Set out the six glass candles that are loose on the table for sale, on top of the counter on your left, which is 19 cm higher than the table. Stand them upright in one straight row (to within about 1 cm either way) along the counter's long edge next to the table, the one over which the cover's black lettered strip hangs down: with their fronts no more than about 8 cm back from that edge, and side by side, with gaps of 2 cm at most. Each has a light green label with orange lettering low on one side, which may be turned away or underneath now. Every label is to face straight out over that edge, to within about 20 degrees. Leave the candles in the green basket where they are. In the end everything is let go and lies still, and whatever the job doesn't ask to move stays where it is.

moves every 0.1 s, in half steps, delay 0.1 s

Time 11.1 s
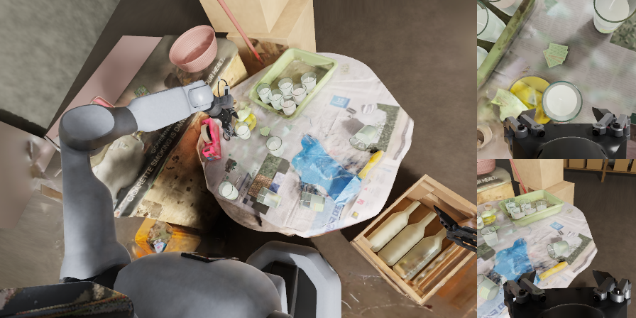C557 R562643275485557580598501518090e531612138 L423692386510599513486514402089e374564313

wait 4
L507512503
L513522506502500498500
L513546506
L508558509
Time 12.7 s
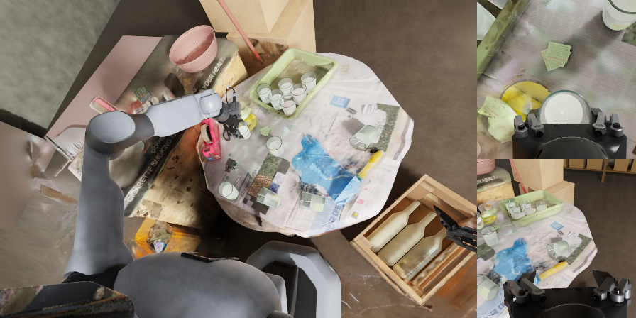C557 R562643275485557580598501518090e531612138 L426706387511599513487514402070e377576316

L501498504502500500479
L500468502
L500438500
L499448506
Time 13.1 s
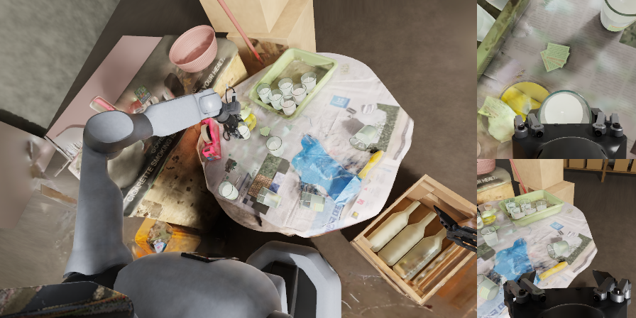C557 R562643275485557580598501518090e531612138 L426703387511599513486514402070e376574316

L499478506
hold
hold
hold
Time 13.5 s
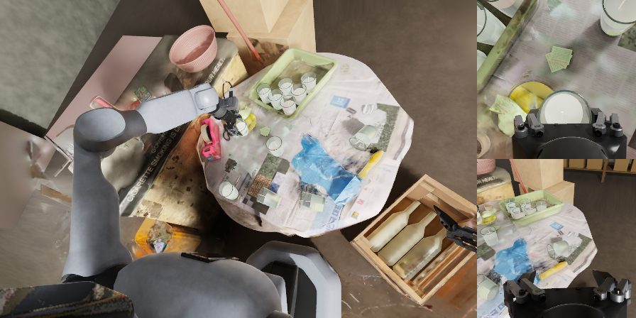C557 R562643275485557580598501518090e531612138 L426698388511598514486515402070e375570315

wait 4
L498494502502504502490e502494500
L497480507509512506490e507476495
L495460509519526515490e514448489
L494442509524538520490e521424480
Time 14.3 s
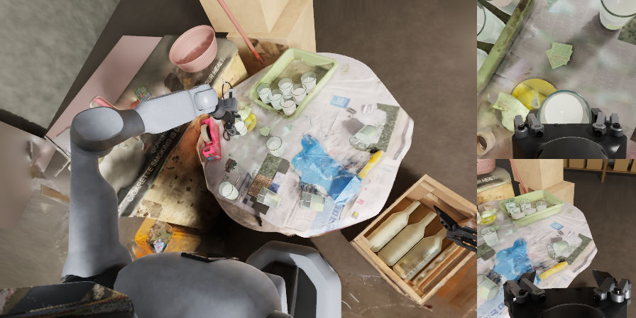C557 R562643275485557580598501518090e531612138 L425696389508598518480519404070e376567314

L488428502529548525490e523406472
L475418496531552529490e523392459
L468412479530554529490e525386447
L457410463526554530490e525384435
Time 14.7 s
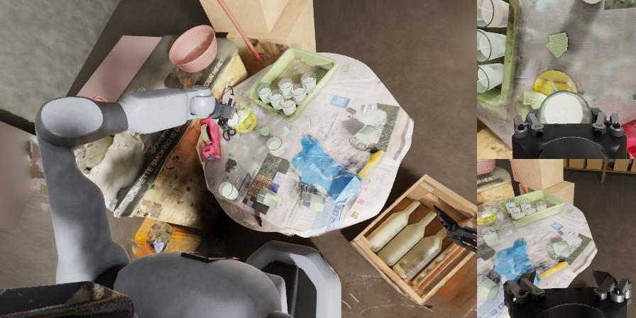C557 R562643275485557580598501518090e531612138 L422681389500593538445532423070e380549307

L446414447521552529490e523386423
L442424433515546526490e520396417
L436436422510538523490e518408416
L439446417507532517490e516422418
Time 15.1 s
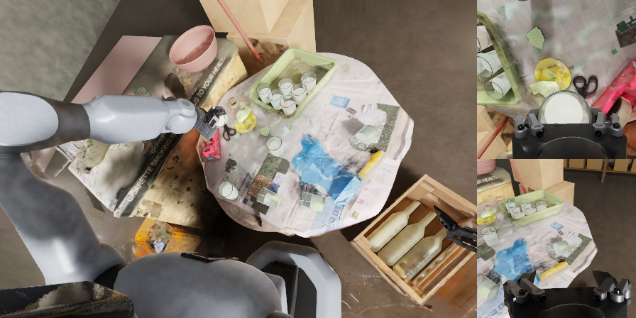C557 R562643275485557580598501518090e531612138 L412665379500586552417529453070e384527293

L447458420502524514490e512438427
L458472432500516510490e508456444
L475482460499510506490e506474464
L487492484e503490485
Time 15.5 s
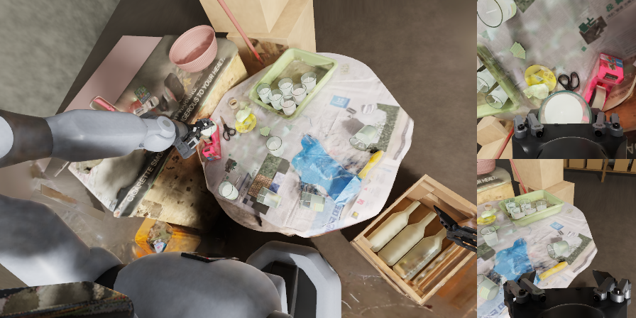C557 R562643275485557580598501518090e531612138 L403658364502585553408522467070e386516280

L498496498
hold
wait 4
L495498507502502500490e498502502
L484494525506506501490e499504506
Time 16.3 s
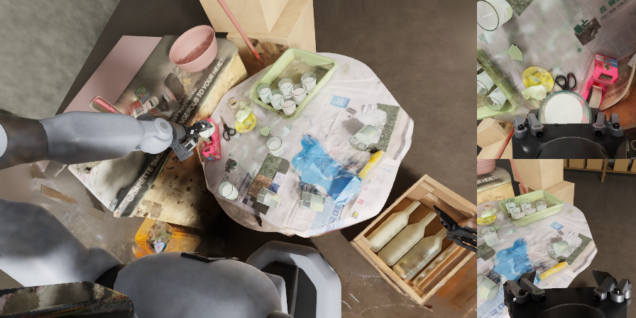C557 R562643275485557580598501518090e531612138 L402657363502585553407522469070e387515279

L466490549511510502490e498508513
L447486570515514503490e496514521
L428484578517518505490e494518525
L412482576516524509490e493522530
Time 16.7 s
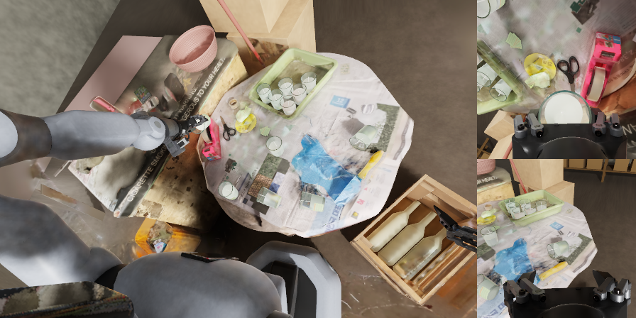C557 R562643275485557580598501518090e531612138 L396654374507580560404522481070e386517281

L396484565513530514490e493526532
L382490547507532517490e494528534
L370498521500534520490e492532536
L361506492490538522490e492534536
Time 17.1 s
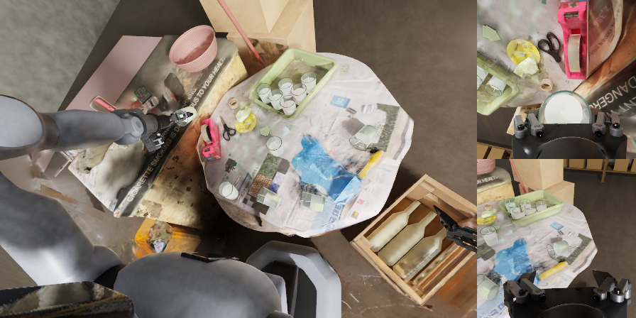C557 R562643275485557580598501518090e531612138 L377652384515577562401514507070e385522287

L353510463482536524490e492534536
L347510438474532525490e492534534
L349506415468530526490e493532530
L352498400464524525490e493532528
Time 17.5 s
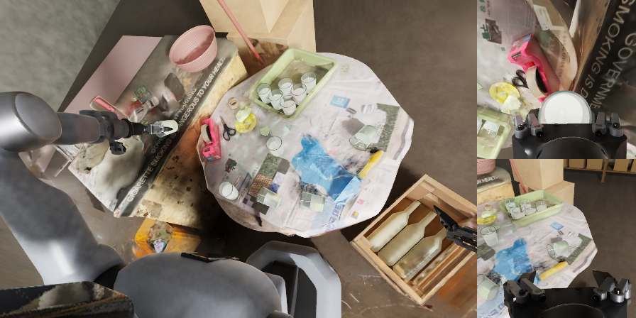C557 R562643275485557580598501518090e531612138 L349654372518588544406502533070e384528294

L361490392461518521490e494530525
L378482397463512519490e494528523
L401478410466508516490e495524519
L427478432474504513490e496518513
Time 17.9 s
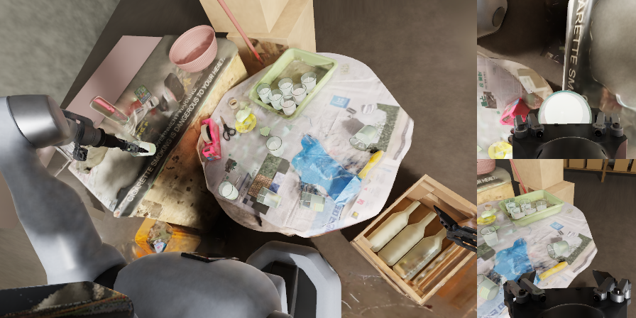C557 R562643275485557580598501518090e531612138 L324651350510598516411501546070e383533298

L454486459485502507490e497512509
L479496485e497506505
L491502497
L498504500
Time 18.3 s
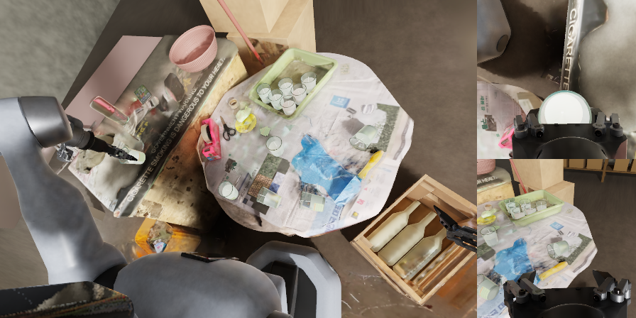C557 R562643275485557580598501518090e531612138 L316648342506600506412502547070e382535299

hold
hold
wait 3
L458512481493502507490e488520512
L366534428475508521490e456566540
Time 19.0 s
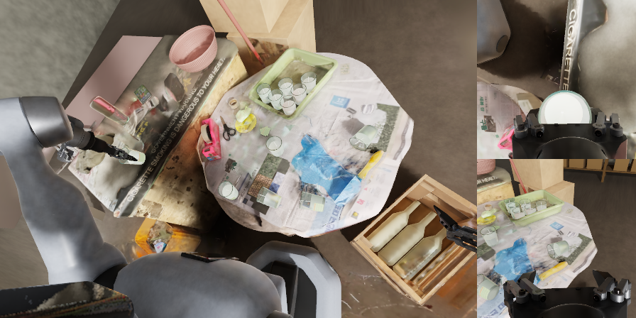C557 R562643275485557580598501518090e531612138 L315648342505600506412502547070e381537301

L291540376457512530490e428604553
L317524382460510527490e434594542
L414504448480506514490e471544517
L483496495494502503490
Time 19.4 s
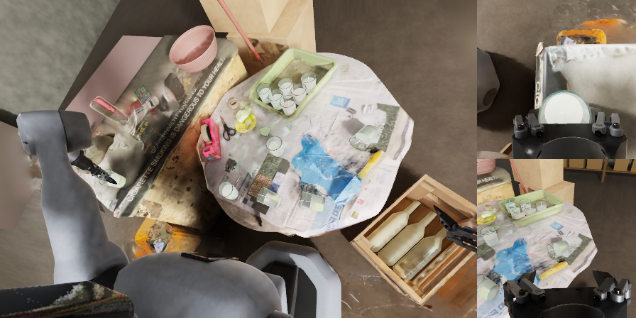C557 R562643275485557580598501518090e531612138 L284654322489598483415500553070e371551308

L499496504
hold
hold
hold
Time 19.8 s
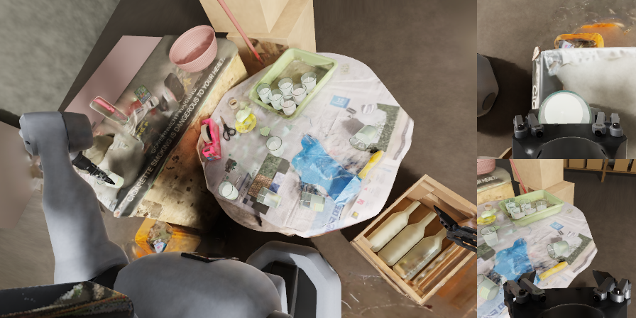C557 R562643275485557580598501518090e531612138 L283654322488598482416500554070e371552308

hold
L500508498500516500490
L498514498500532500490
L503520495500538500490
L503520495500538500490
L505520493500520500490
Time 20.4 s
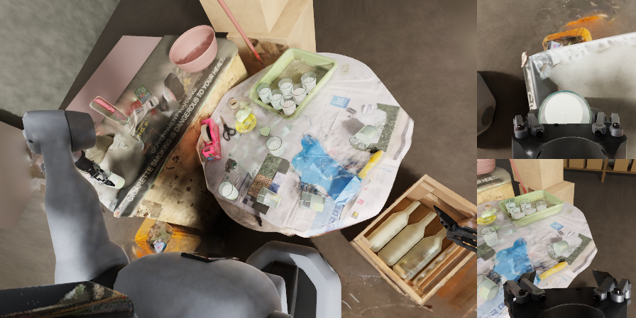C557 R562643275485557580598501518090e531612138 L281656323484598485430499571070e373552308

L503518495e495494497
L502512498500500500522e491492495
L505504503502500498522
L502500500500500500518
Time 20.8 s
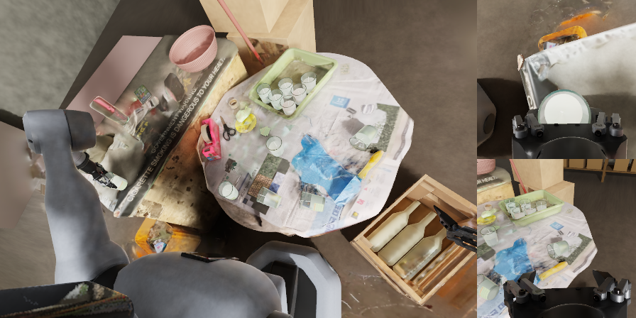C557 R562643275485557580598501518090e531612138 L281659322483598486434499575078e373552308

L502502500500498500505
hold
hold
hold
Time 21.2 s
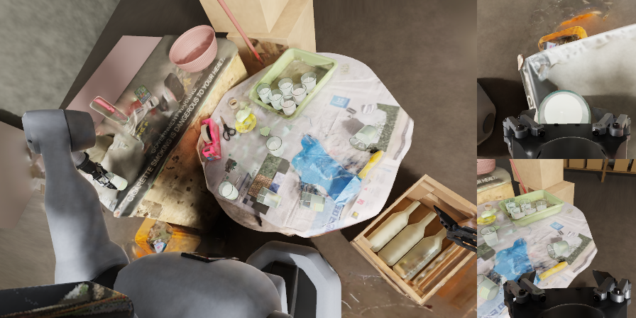C557 R562643275485557580598501518090e531612138 L281659322483598486434499575089e373551308

L507462505
L512424510
L507424515
L502448512
L501476504e496478487
